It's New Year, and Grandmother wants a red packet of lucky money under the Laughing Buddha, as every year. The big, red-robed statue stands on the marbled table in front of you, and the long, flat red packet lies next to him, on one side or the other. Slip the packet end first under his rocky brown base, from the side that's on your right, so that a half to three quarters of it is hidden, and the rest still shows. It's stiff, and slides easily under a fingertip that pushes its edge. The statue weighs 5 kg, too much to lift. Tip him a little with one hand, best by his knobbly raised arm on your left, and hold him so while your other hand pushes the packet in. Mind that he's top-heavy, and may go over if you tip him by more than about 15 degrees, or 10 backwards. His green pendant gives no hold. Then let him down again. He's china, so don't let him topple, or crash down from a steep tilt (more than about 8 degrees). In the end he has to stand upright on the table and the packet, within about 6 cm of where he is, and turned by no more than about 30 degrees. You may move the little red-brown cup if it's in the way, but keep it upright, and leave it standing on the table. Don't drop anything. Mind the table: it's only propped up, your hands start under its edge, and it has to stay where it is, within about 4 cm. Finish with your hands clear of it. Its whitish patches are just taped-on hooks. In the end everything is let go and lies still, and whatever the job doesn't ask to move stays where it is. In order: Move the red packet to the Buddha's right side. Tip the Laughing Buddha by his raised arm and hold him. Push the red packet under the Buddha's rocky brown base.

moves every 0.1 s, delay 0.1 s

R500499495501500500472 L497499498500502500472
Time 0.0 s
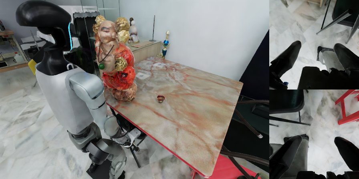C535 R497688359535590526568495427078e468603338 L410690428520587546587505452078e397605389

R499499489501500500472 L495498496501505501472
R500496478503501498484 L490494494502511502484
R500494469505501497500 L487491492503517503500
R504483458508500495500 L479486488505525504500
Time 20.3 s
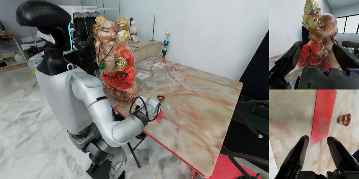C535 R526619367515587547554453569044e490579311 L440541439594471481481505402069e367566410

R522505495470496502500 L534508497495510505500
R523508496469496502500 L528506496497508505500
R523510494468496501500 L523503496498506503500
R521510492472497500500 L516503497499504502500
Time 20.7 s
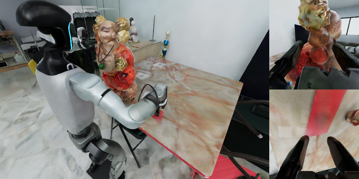C535 R534619370512598517549479584044e500574324 L450542437592473471471500404069e376568417

R518510490475498500500 L511502497499503501500
R513507491482498500500 L506501498
R510503493487499500500e505490519 L504500498
R507501495493500499500e504491509 L503499498
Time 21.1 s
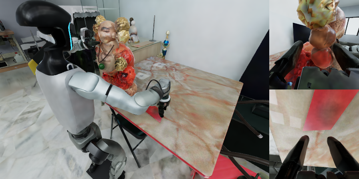C535 R538622368511599494546500589044e503572335 L453543437592474470469499405069e378568419

R503500498 L503498498
R502498500 L502498498
R504495501 L502499498
R504495502 L501500499
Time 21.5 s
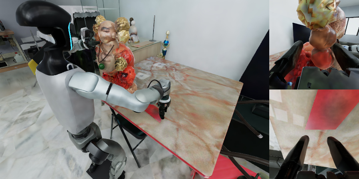C535 R538623367511599491546503588044e503571337 L453543437592474470469499405069e378568419

R504495502 L501499499
R503496501
R502497501
R501498501
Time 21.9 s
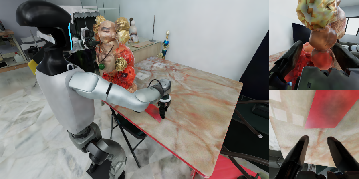C535 R539622367512599492547502588044e504571337 L453543437592474470468499405069e379568419

hold
hold
hold
R502501501 L494498499500500500460
R503502502500499500500 L489496498500500500460
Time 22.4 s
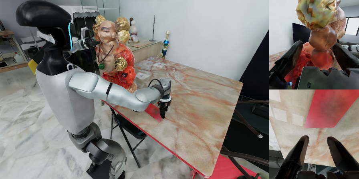C535 R539622368512599492547501588044e504571337 L453543436591474468467500406056e378568419

R504507503500498500500 L490495500500499500470
R503513503499497501500 L493495505500497499482
R502518502 L495495505499498499482
R502520499 L495495506500498499482
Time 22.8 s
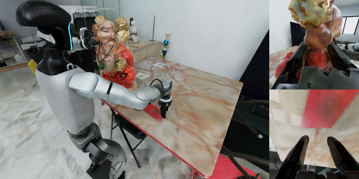C535 R541625370511599494545500589044e503571340 L452543435591475467465499406044e377568418

R501519498 L495495506
R500516498 L495495506500497499490
R500513499 L494495506500497498490
R499511499 L493495507500497498490
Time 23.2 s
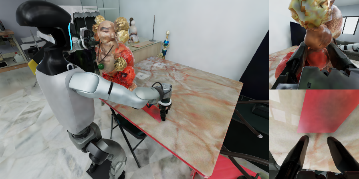C535 R541630369511599493546501589044e503573343 L452543435591476466465499406044e377568418

R499509498 L491495508499497497490
R499507499 L488495510498497496490
R499505499 L486496512498497495490
R498505499 L484496513498496495490
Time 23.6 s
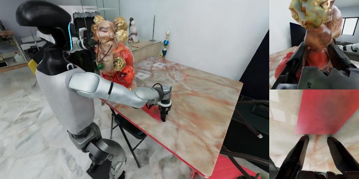C535 R542631370512599494546500589044e503573344 L450543435590473466464499407044e377568418

R497505498 L484497514498496495490
R497505498 L484497515497496495490
R497505499 L485498516497495496490
R497505499 L485498516497495496490
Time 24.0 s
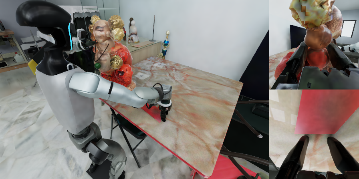C535 R542631370512599493545500589044e503573344 L445543437588468466464499407044e376569417

R497505498 L486498515497495496490
R497505499 L487498514498495496490
R497505499 L490497512498496497490
R497505499 L492498511499496497490
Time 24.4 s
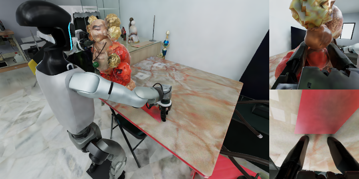C535 R542631370512599493545501589044e503573344 L443544438588465467464498407044e375570417

R496505499 L494497510499496498490
R496505499 L495497509499496498490
R496505499 L496497508499496499490
R497505498 L496497508500496499490
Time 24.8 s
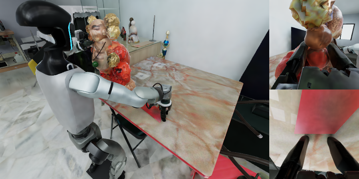C535 R542631370512599493545501589044e503573344 L442544439587465467464497407044e375570417

R496505498 L496497508500496499490
R496505498 L496497508500496499490
R497505498 L496497508500496499490
R496505498 L496497508500496499490
R497505498 L496497508500496499490
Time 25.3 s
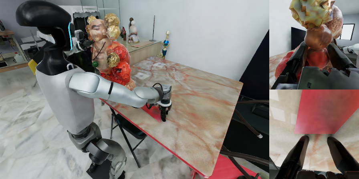C535 R542631370513599493545500589044e503573344 L442544439587464467464497407044e375570417

R497505499 L497497508500496499490
R496505498 L497497507500496499490
R496505499 L497497507500496499490
R496505498 L497497507500496499490
R496505498 L497497507500496499490
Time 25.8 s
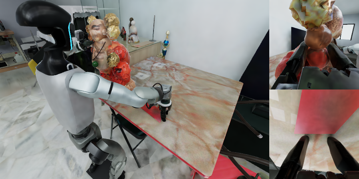C535 R542631370513599493545500589044e503573344 L442544439587464467464497407044e375570417

R496501498 L497497507500496499490
R496498498 L497497507500496499490
R495498500 L496497507500496499490
R495499501500499501500 L497497507500496499490
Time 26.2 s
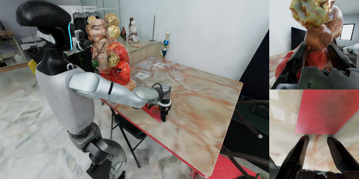C535 R541631369513599492544502590044e503573343 L442544439587464467464497407044e375570417

R492499505501499502500 L497497507500496499490
R488499508502499503500 L497497507500496499490
R485499511503499505500 L497497507500496499490
R483499513505500507500 L497497507500496499490
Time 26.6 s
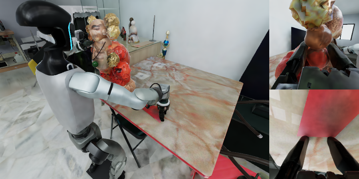C535 R538631371511599493543502590044e502574342 L442544439587464467464497407044e375570417

R482499514505500509500 L496497507500496499490
R481499514505500509500 L497497507500496499490
R482499514505500509500 L497497507500496499490
R481499514506500509500 L497497507500496499490
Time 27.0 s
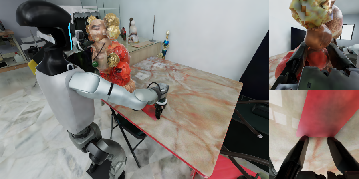C535 R533631374502600497543502590044e502575342 L442544439587464467464497407044e375570417

R481499515506500509500 L496497507500496499490
R481499515505500509500e501497503 L497497507500496499490
R482499514505500509500e501496503 L497497507500496499490
R483500512504499509500 L497497507500496499490
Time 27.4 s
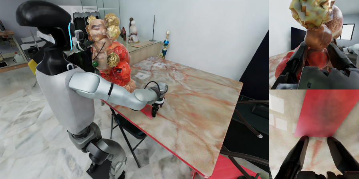C535 R527631378492600502543502590044e502575343 L442544439587464467464497407044e375570417

R488499509504500506500 L497497507500496499490
R491499506502500505500 L497497507500496499490
R494499504502500503500 L496497507500496499490
R496499503 L497497507500496499490
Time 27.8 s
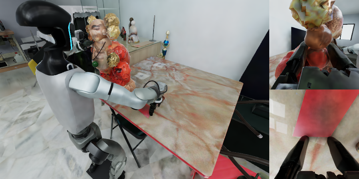C535 R524631380487599504544502590044e502574344 L442544439587464467464497407044e375570417

R497499503 L497497507500496499490
R497499502 L497497507500496499490
R497499502 L497497507500496499490
R497499502 L497497507500496499490
R498499501 L497497507500496499490
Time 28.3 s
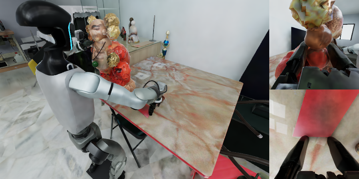C535 R524631381486599505543501590044e502575344 L442544439587464467464497407044e375570417

L497497507500496499490
L497497507500496499490
L497497507500496499490
L496497507500496499490
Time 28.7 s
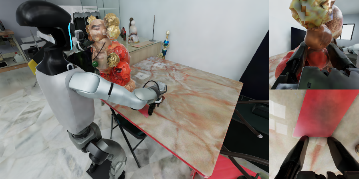C535 R523631381485599505543501590044e502575343 L442544439587464467464497407044e375570417

L496497507500496499490
L497497507500496499490
R499500501 L497497507500496499490
R497500501501500502500 L497497507500495499490
R491500501502501504500 L497497507500496499490
R486500502503501507500 L496497507500496499490
R482499504504501508500 L496497508500496499490
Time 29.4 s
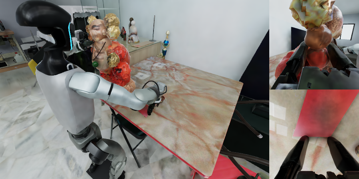C535 R521631381482598507544501590044e502575342 L442544439587465467464497407044e375570417

R481499505505501509500 L496497508500496499490
R480499508505501510500 L496497508500496499490
R481499509505501510500e501498499 L496497508500495499490
R481500510505501510500e501497501 L496497508500495499490
